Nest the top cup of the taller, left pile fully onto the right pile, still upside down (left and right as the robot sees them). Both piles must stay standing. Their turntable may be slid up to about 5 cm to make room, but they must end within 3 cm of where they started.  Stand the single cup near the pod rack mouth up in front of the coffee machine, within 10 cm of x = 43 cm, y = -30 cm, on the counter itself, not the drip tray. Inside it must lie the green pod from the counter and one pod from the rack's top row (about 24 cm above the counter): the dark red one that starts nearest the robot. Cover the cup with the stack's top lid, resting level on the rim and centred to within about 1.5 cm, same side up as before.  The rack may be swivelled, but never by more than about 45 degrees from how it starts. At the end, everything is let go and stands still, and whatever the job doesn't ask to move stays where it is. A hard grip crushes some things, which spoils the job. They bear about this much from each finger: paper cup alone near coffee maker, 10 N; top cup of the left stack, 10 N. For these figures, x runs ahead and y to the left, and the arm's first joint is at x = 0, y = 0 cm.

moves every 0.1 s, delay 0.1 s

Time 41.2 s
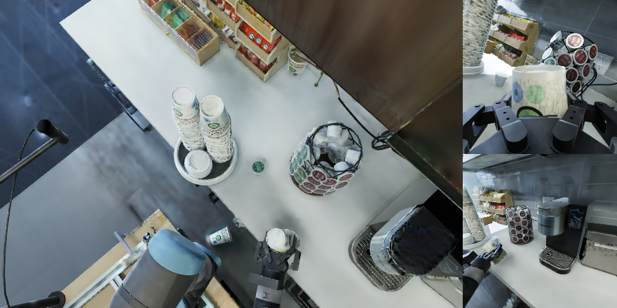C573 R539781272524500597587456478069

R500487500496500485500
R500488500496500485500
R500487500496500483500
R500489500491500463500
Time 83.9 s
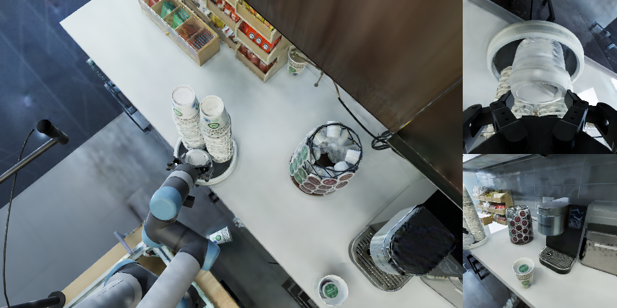C573 R471780332519576563404500529075

R500494499
R500498500
hold
hold
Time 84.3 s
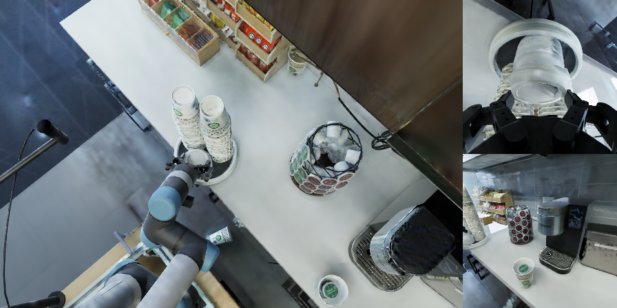C573 R471778331519576563404500529075

R519497486499509499490
R558494452496527498490
R586492416493543497490
R574494417494540497490
R536498452496522498490
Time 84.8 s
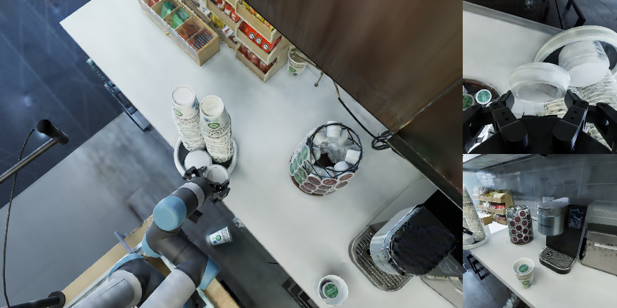C573 R495776308544578545424506565075

R508501486499506500490
R499502499
hold
R500502499
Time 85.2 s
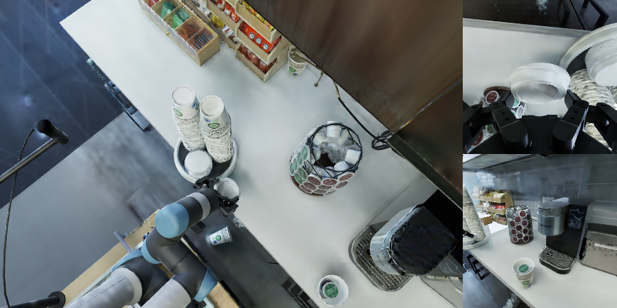C573 R497775305546578542427506568075

R500502499
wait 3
R508500498500504500490
R531498490500513501490
R564494477500527502490
R594491459501540502490
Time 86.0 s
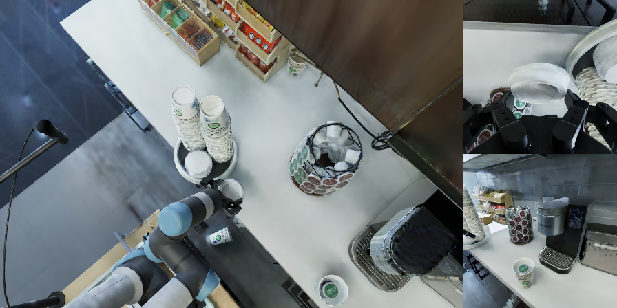C573 R503776303549579537434506575075

R612489439501551501490
R619489417502557500490
R616488399502560499490
R605489386502558497490
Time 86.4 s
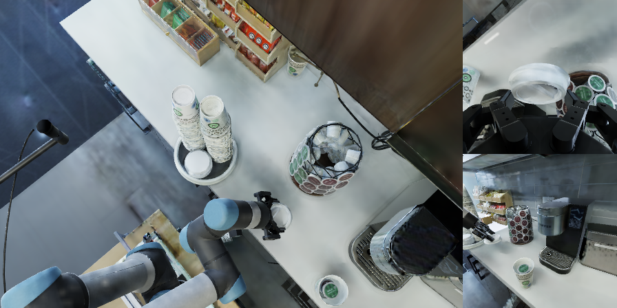C573 R542773279561579502492504600075

R586490383501554495490
R566492390500547495490
R545493410500537495490
R527495441500523497490
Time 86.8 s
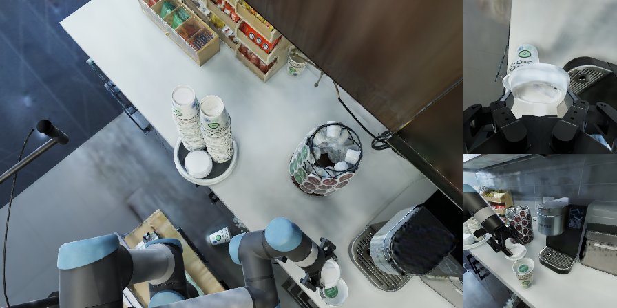C573 R572770238553577464555501584075

R512497473500511498490
R504498494
R501498500
R502498500
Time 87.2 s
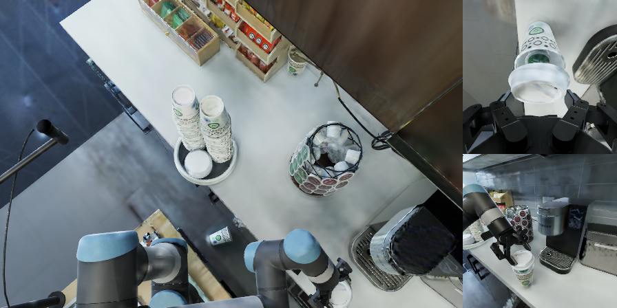C573 R576769227548576456567500574075

R502498500
R502498500
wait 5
R500504500
R500509500
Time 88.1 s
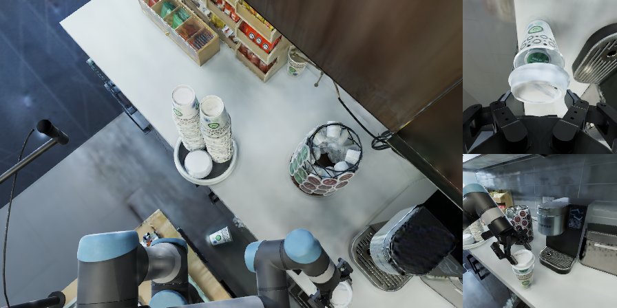C573 R577769227549576456567500574075

R500513500
R499514500
R499513500
R499511500
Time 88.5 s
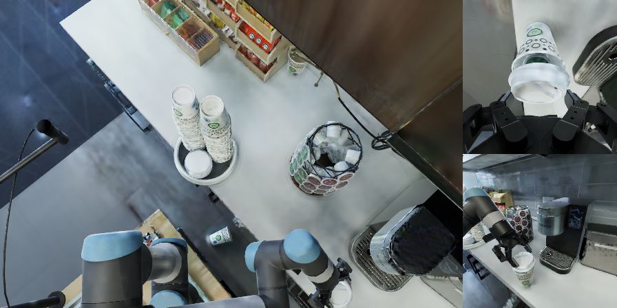C573 R577772227549575456567500574075

R499509500
R498508500
R498507500
R498506500
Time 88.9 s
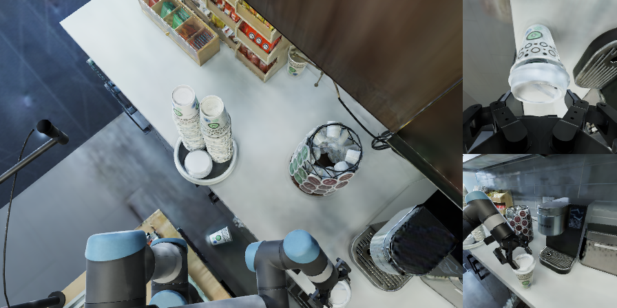C573 R577775227549575456567500574075

R499505500
R498505500
R498504500500500500514
R498503500500500500510
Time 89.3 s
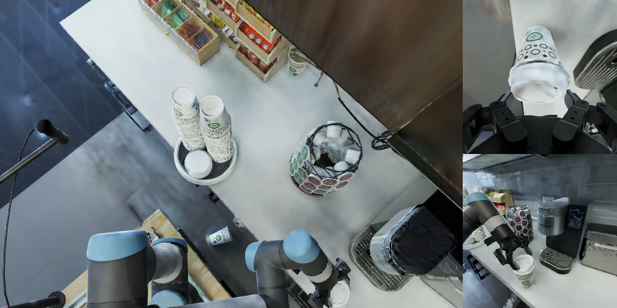C573 R577776227549575456567500574075

R499502500500500500510
R499502500500500501505
R499502500
hold
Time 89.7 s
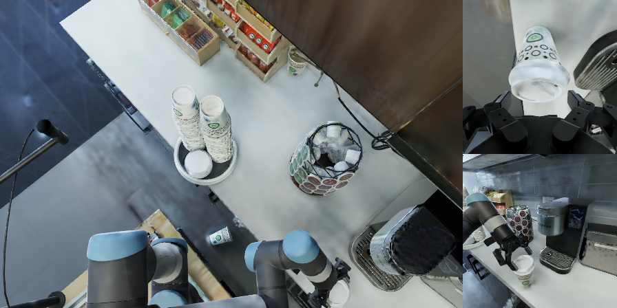C573 R577776227549575456567500574085

hold
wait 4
R500494501
R500488501
R500484500
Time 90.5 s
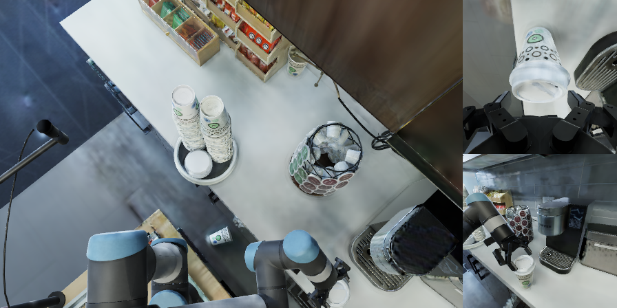C573 R577775227548576456567500574085

R500483500
R501482500
R501482500
R501481500
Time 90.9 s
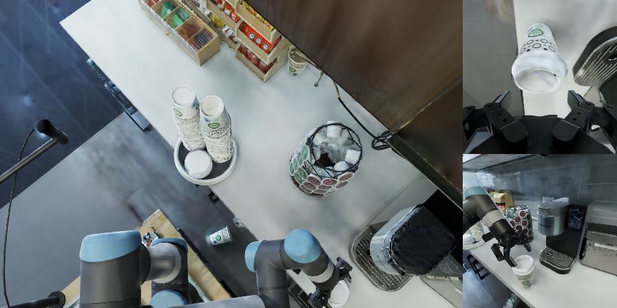C573 R577771227548576456567500574085

R501480500
R501481500
R501487499
R500493499
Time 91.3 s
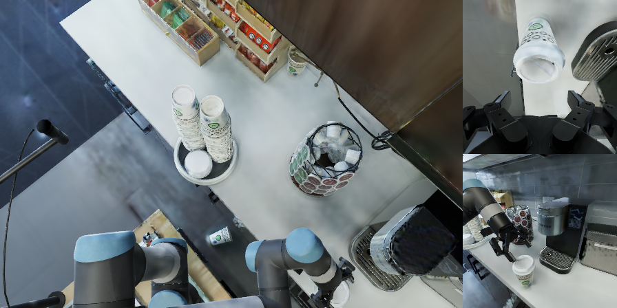C573 R577765227548576456567500574085

R501496500
R501496500
R501497500
R500497500
R500498500
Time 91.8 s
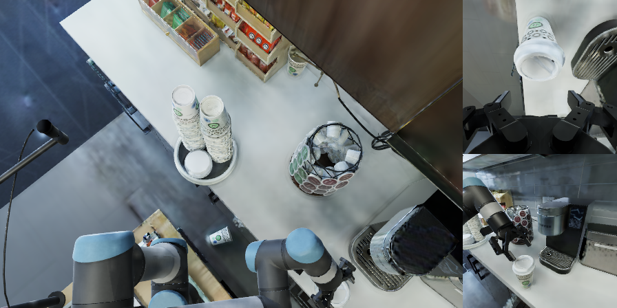C573 R577764227548576456567500574085

hold
hold
hold
hold
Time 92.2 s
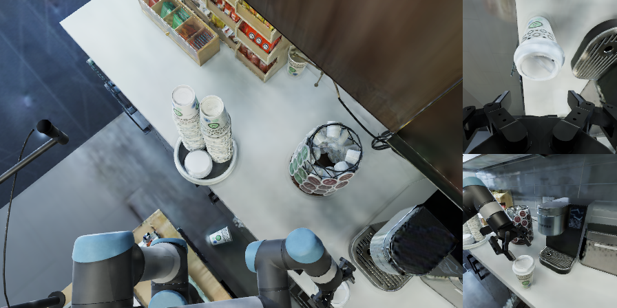C573 R577764227548576456567500574085

hold
hold
hold
hold
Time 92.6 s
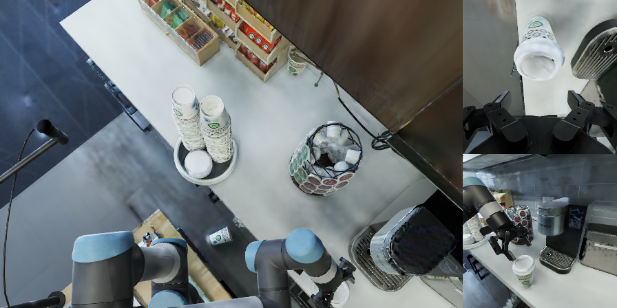C573 R577764227548576456567500574085

hold
hold
hold
hold
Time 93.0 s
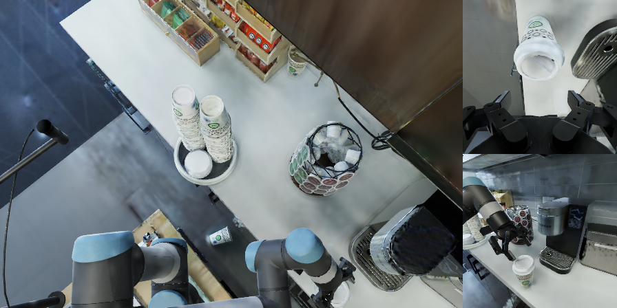C573 R577764227549576456567500574085

done
